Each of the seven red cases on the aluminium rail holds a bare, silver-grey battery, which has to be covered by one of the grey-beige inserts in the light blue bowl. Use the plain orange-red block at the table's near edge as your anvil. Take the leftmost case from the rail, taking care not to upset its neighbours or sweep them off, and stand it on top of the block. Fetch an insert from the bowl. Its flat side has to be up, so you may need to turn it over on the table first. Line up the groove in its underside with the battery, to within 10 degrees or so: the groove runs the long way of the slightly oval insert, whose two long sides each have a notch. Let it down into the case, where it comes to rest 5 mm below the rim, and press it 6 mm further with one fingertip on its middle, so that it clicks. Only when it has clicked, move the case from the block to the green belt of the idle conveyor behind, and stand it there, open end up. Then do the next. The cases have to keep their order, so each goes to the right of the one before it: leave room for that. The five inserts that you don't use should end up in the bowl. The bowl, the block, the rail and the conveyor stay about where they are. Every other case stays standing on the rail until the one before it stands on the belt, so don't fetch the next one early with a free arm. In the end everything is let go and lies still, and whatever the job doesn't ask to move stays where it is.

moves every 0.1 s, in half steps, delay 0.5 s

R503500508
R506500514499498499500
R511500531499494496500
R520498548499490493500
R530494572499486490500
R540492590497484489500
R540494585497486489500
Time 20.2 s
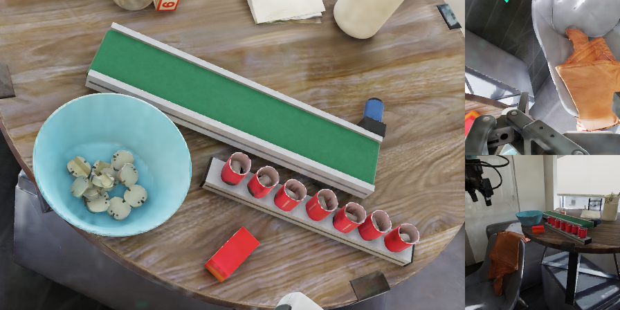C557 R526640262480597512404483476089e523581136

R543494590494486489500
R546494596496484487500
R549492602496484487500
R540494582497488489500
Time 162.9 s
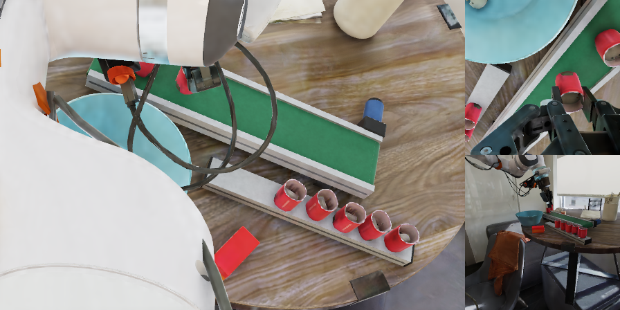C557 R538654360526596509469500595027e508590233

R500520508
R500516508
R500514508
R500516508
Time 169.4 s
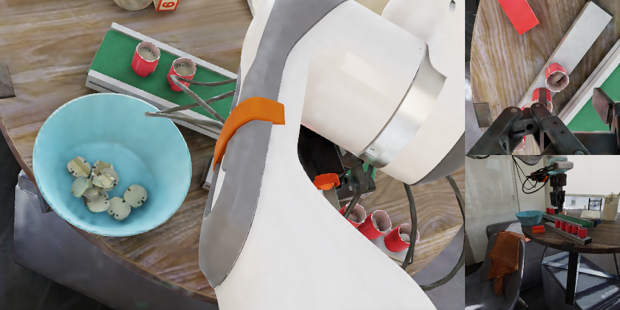C557 R574655332501600499470501595055e522582223

R496506490501494501500
R496502490501494501500
R493496490500494503500
R493492490500492503500
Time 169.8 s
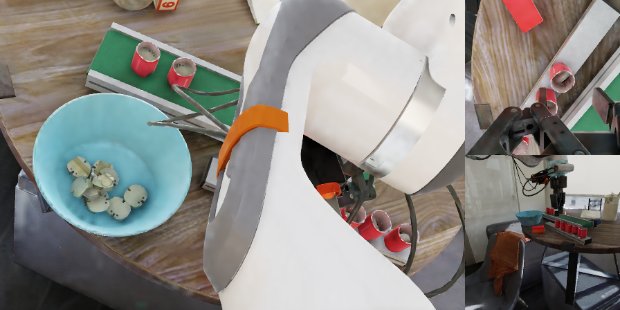C557 R575658331501600499470501595055e523582222

R494492492501492501500
R494492492501494501500
R494492492501494501500
R494492492
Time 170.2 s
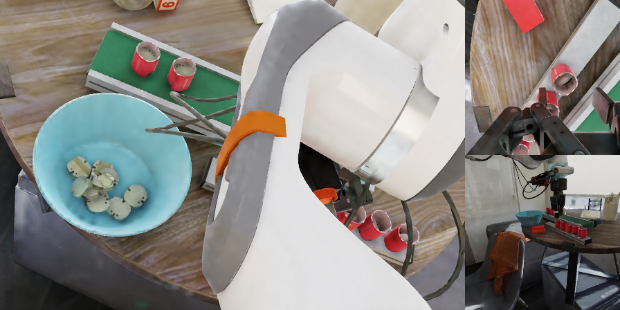C557 R575659331501600499470501596055e523582222

R494494494
R496498496
hold
hold
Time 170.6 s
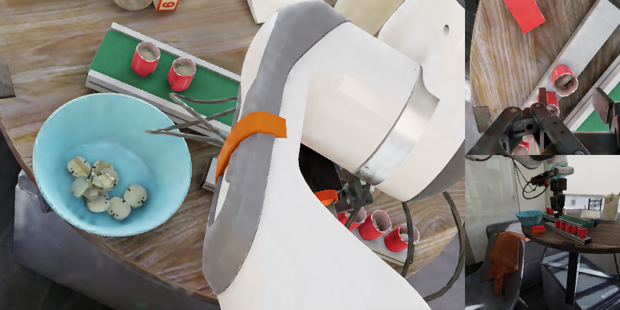C557 R575659330501600499469501595055e523582222

R500502503
hold
hold
hold
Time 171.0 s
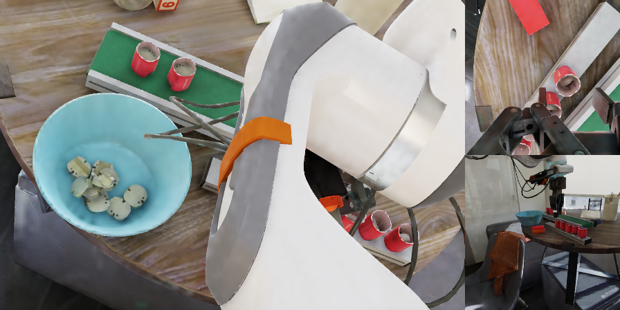C557 R574658329500600500467500595055e522581221

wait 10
R500506503
R499514504
R499524504
R499532504
R499532501
R499530499
R497528497
R497524497
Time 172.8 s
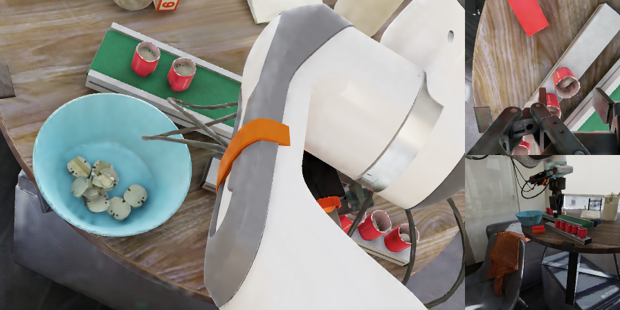C557 R574659330500600500467500594055e522581221

R496522496
R496524496
R494522497
R494522497
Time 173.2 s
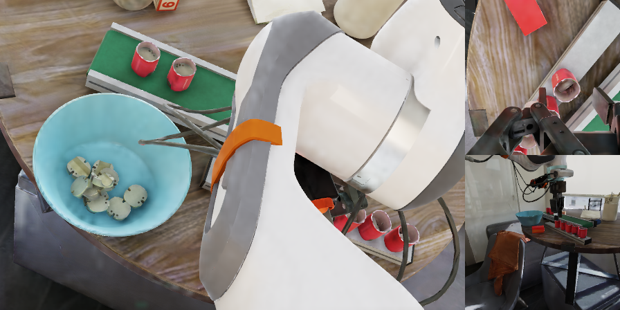C557 R574662330501600500467500594055e522581222

R494518497
R496514496
R496510496
R497508497
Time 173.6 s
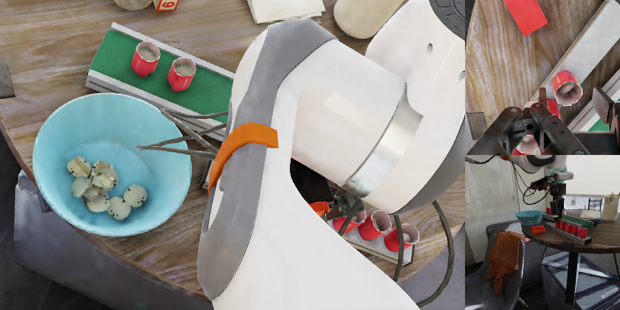C557 R575665330501600500467500594055e522582222

R497508497
R497508497
R496508499
R496506499
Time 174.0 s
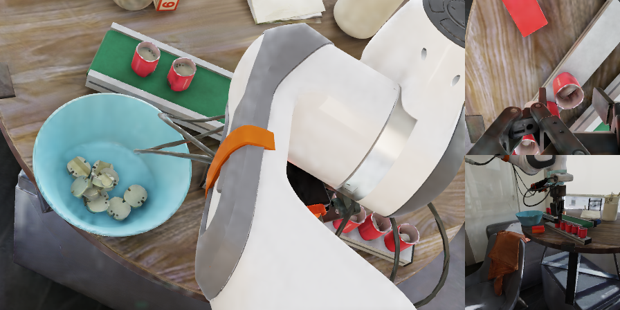C557 R574666330501600500467501594055e522582222

R496502499
R496500499
R496498501
R496498501
R497498500
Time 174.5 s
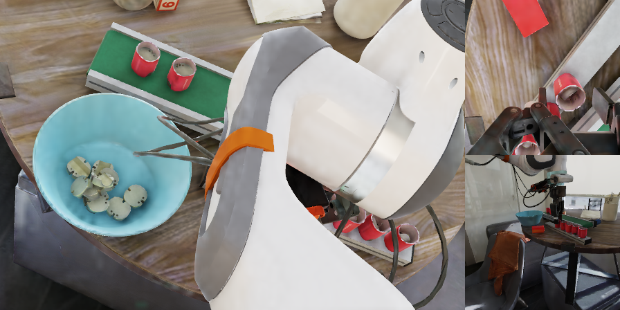C557 R574667330501600500467501594055e522582222

hold
hold
hold
hold
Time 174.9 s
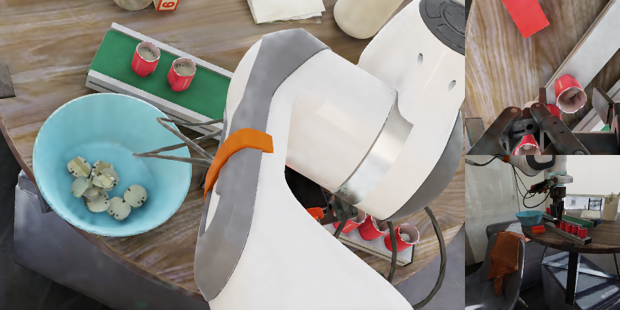C557 R574667330501600500467500595055e522582222

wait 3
R499498499500500500460
R499498499500500500460
R499500499500500500460
R499500499499500501460
R499502499499500501468
R499502499499500501470
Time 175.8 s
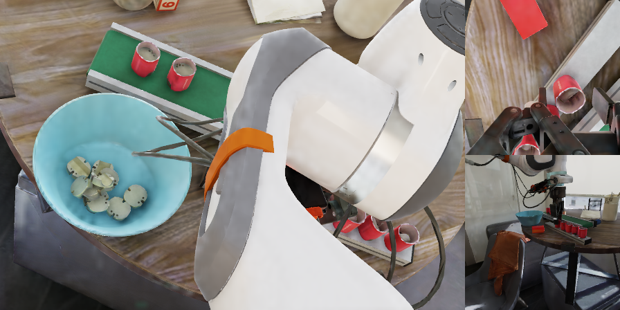C557 R574667330500600500467500595052e522582222

R500502497499500501470
R500502497500500500470
hold
hold
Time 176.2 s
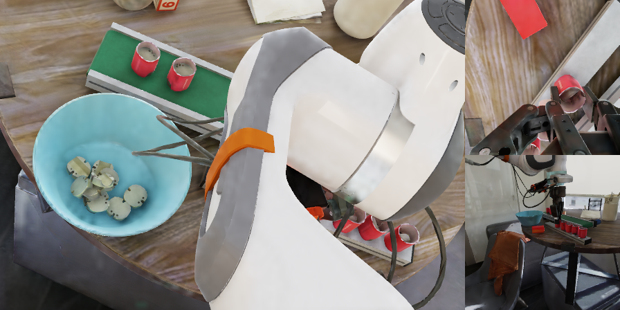C557 R574667330500600500467500595030e522582222

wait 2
R500494497
R501486499
R500474500
R500460500
R493454490
R487450485
R469456466
R453462448
R442476431
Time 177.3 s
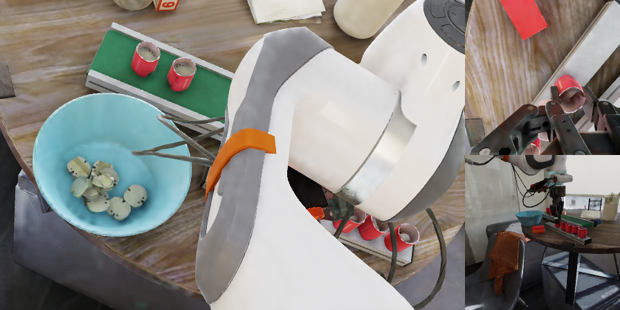C557 R574665330500600501468499595030e522581221

R440486421496500496490
R459490437
R467496445
R474502455501500493490
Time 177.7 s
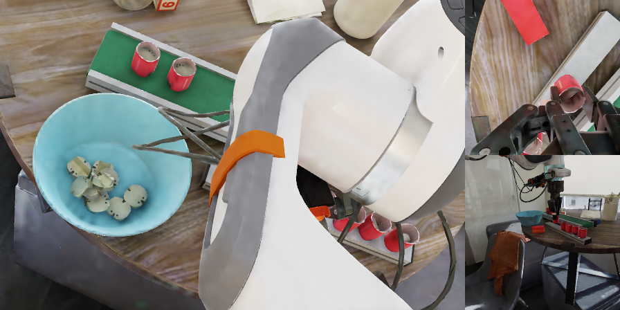C557 R570660328498600502468498595030e522578216

R483504466501500493490
R484506473500500492490
R489506477500500492490
R493504484501500490490
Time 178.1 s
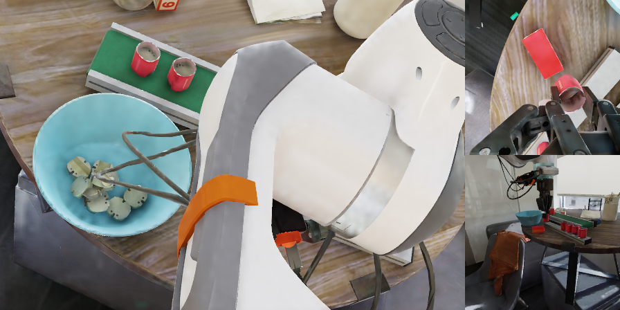C557 R562658318496600500468499595030e520574207

R497506489503500492490
R501506493503500492490
R504506496503500492490
R507506499503500492490
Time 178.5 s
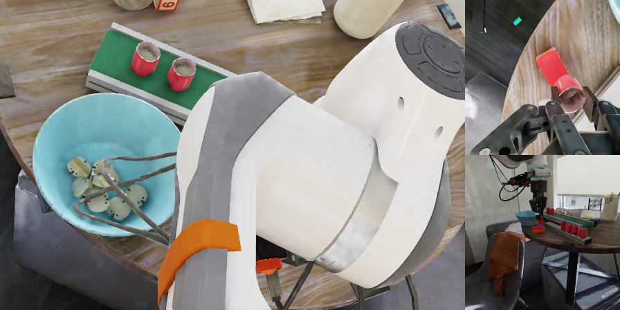C557 R558660313496600499468500595030e520572202

R508508503501498490490
R510506504500498492490
R510506507500498492490
R511502508500500492490
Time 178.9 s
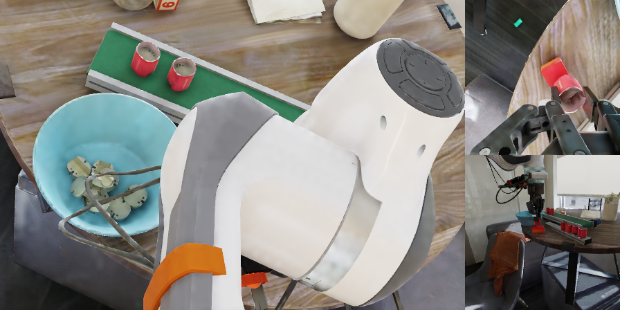C557 R556662311496600499468499595030e519572200

R511500508503500492490
R511500508503500492490
R511500508500500492490
R511500506500500492490
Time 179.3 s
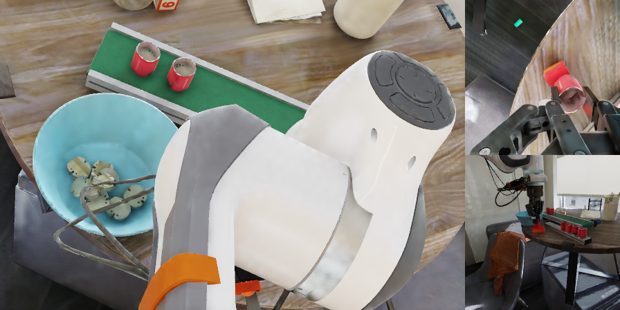C557 R556664310496600499468499595030e519571199

R511500506500500492490
R509500506501500493490
R507500504
R504500504
R504498501
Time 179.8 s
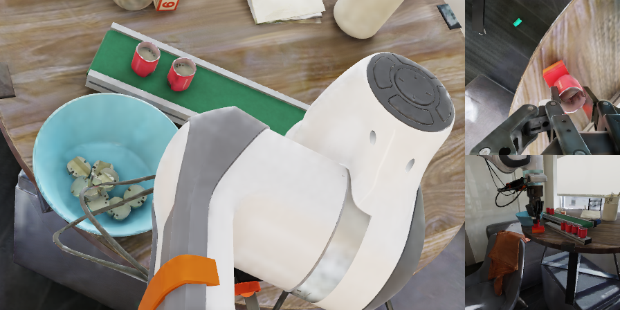C557 R556664311497600500468499595030e519571199

R501498501
hold
hold
R501498501500500500524
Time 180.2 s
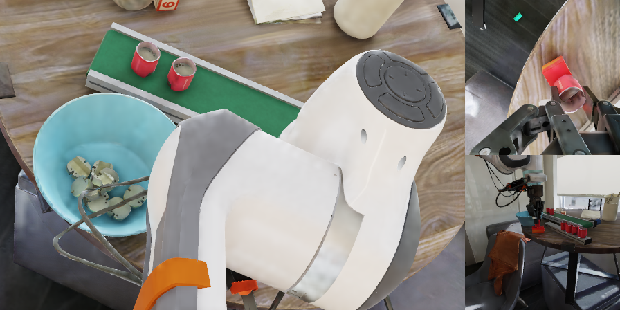C557 R557664311500600500468500595030e519571199

R501498501500500500524
R500498500500500500524
R500498500500500500516
R500498500500500500507
hold
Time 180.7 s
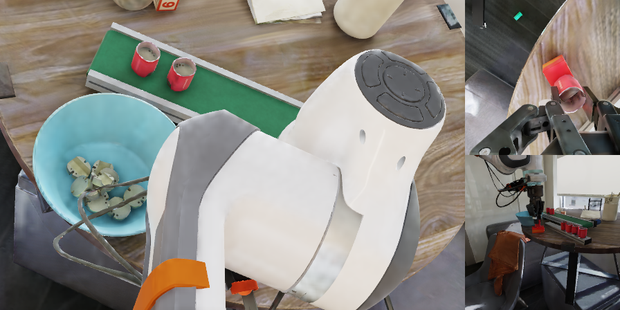C557 R557664311500600500468500595030e519571199

hold
hold
hold
hold
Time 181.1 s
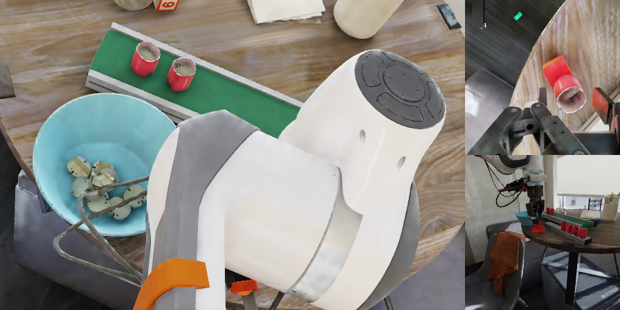C557 R557664311500600500468500595054e519571199

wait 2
R500490500
R500482500
R500466500
R499452499
R494446497496502501500
R487446499494504503500
R475454506493514507500
R463462514490522510500
R441474529489530514488
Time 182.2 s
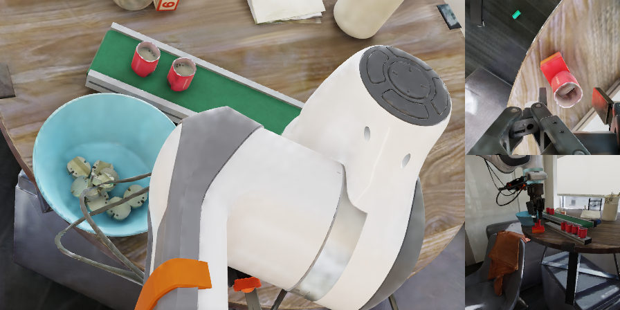C557 R557661312501600502468498595054e519571198

R422484544487536518488
R434496541489528517490
R430510548487530516500
R425518550486532517500
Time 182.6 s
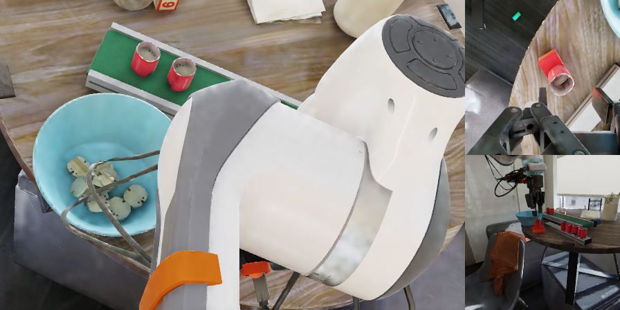C557 R556653312500600501473499596054e519571198

R435516543487526516500
R432524546487526516500
R431530544487528516500
R431540541489524514500
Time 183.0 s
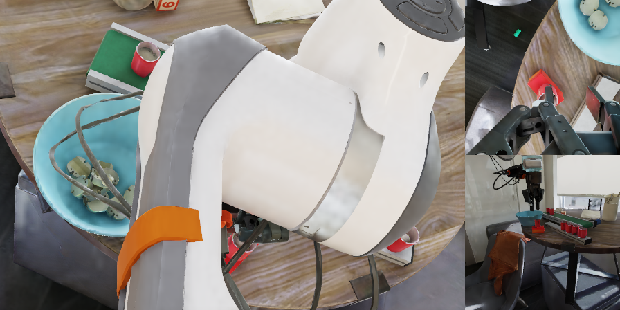C557 R547651317494600498488502599042e518572203

R437546536490520513500
R452538526492512511500
R463536520493508510500
R470532519497506508500
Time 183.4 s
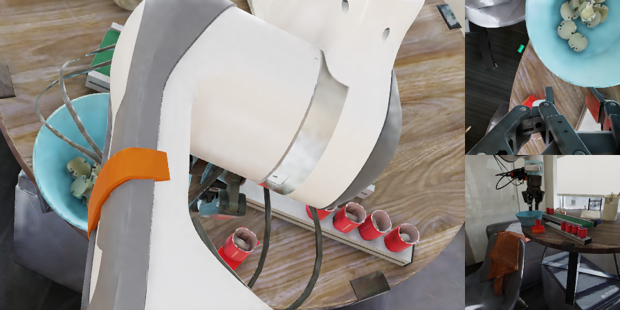C557 R538653322489599494503506600041e516575209

R476526516497504508500
R477526514500504508500
R480526514500502508500
R482526513501502507500
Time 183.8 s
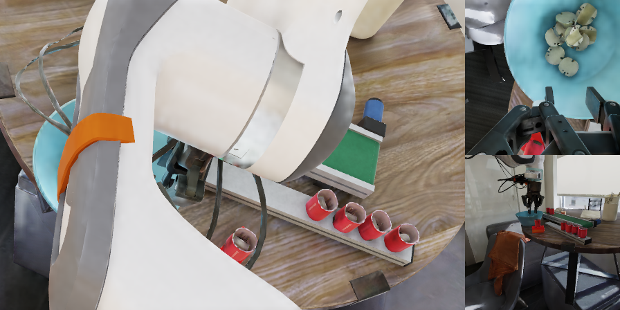C557 R531659325486599491510510599041e515577214

R482528510501502507500
R480530509501502507500
R480524506501502507500
R482524504503502508500
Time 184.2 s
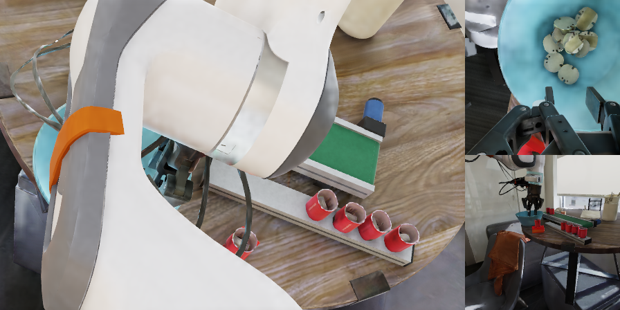C557 R530662326486598490511512599041e515578216

R482522504501502510500
R483518503501502510500
R483514503500502508500
R484512504501502507500
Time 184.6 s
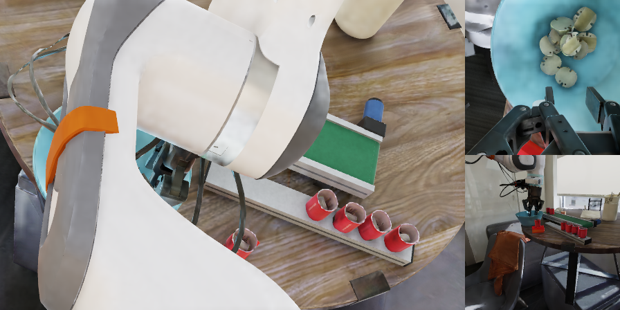C557 R529665327486598490511512599041e514578217

R484512504501502507500
R484512504501502507500
R489510503501500507500
R492508503
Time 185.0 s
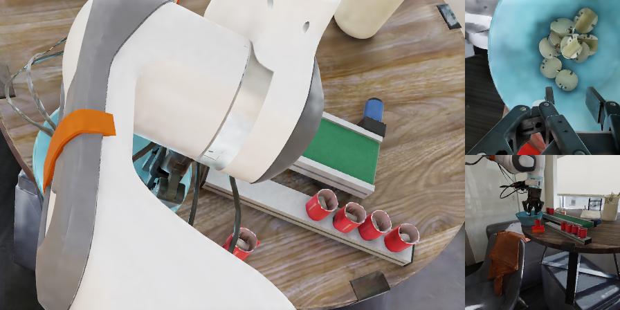C557 R529666326486598490511512599041e514578217

R497504503
hold
hold
hold
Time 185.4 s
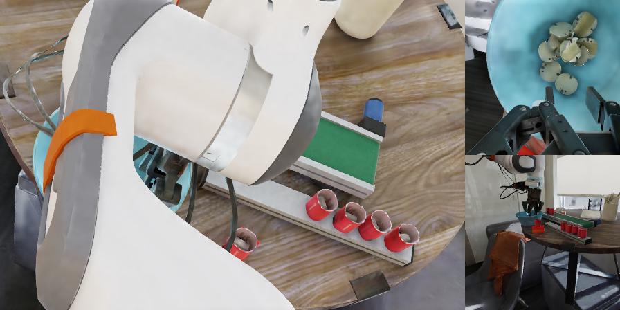C557 R527667327483598490512512599041e514578217

hold
hold
hold
hold
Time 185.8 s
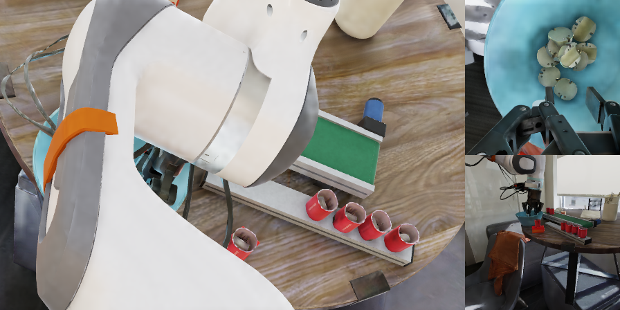C557 R527668327482598491512512599041e514578218

hold
hold
hold
hold
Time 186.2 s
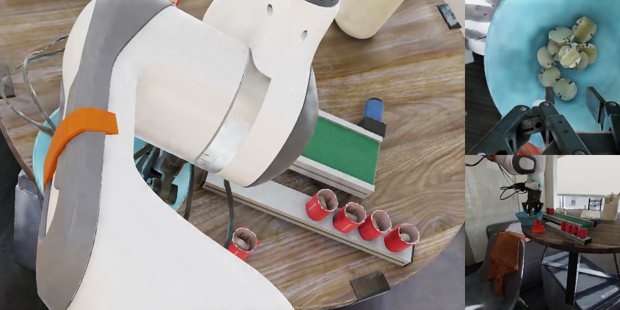C557 R527668327482598491511511599041e514578218

hold
R497506500501500499494
R497512500503500497494
R496516499
R493520496504500496500
R490522493504498496500
R489520492504498496500
R490514490
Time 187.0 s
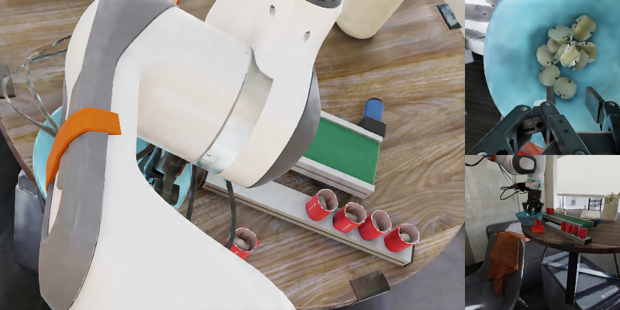C557 R527668328482598492511511599035e514578218

R491506489
R494500489
R496498487
R496496487
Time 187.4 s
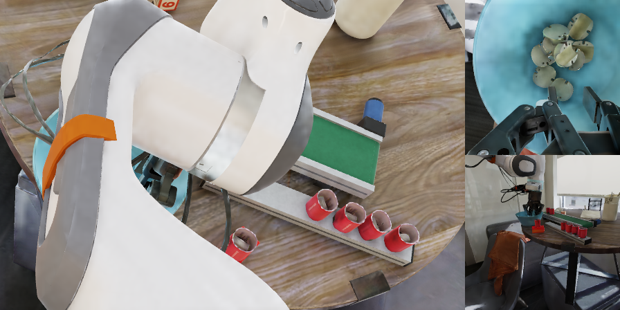C557 R527671328483598494512509599035e514578218

R496496487
R499496490
R501498493
R503500497
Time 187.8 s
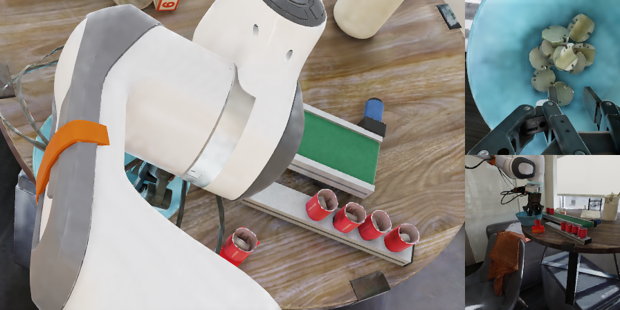C557 R526672328483598494512508599035e514578217

R503502500
R503502503
hold
hold
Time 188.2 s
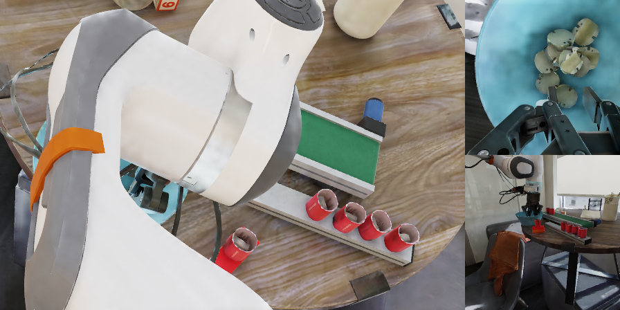C557 R525671327483598494511507599035e514577216

hold
hold
hold
hold
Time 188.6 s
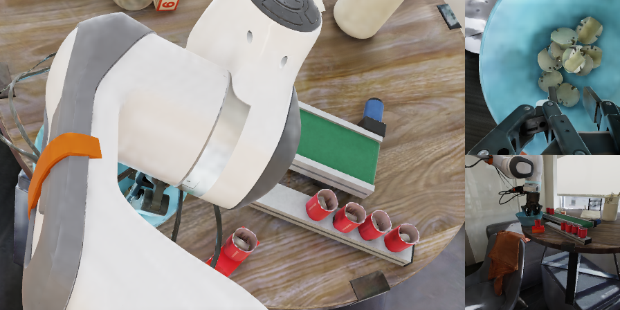C557 R526672327484599494510507599035e514577215

hold
hold
hold
hold
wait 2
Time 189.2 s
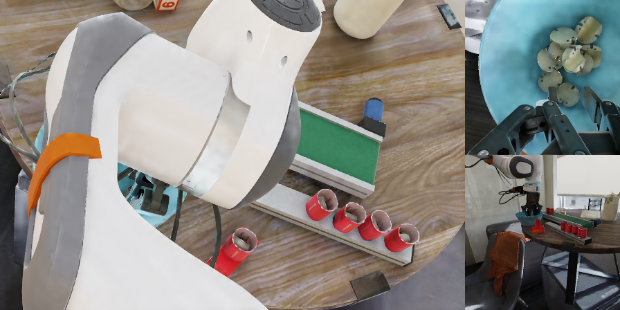C557 R526672327484599494511507599035e514577215

hold
R500506503
R499512501
R500510500
R499508499
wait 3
R497502497
R496506496
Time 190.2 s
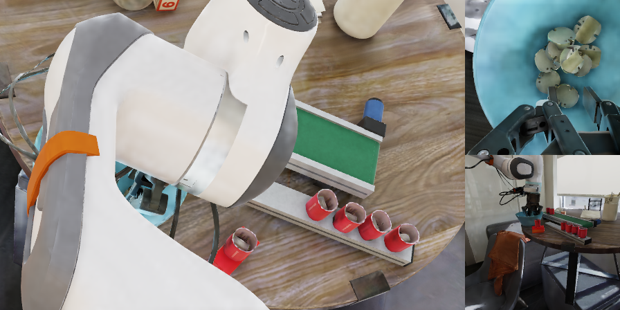C557 R526673327485599494511508599035e514578216

R497506494
R497506494
R499506496
R499506496
R499504496
R499504496
R499502496
R499500496
R499500496
R499500496
R499500496
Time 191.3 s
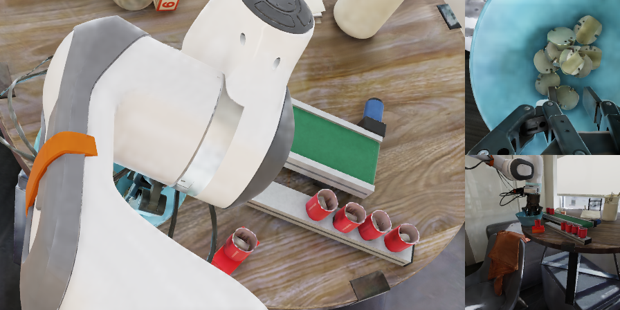C557 R526674327485599494511508599035e514578216

R499500496
R499500496
R499500496
R499500496
R497500497
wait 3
R500500500
